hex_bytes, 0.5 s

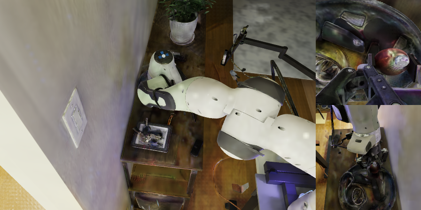R -16 954 860, -10 93 36, -99 -5 -15, 46. Camera 1046, 0 78 63, 100 0 0

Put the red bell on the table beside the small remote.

8057F9805800800800EE2
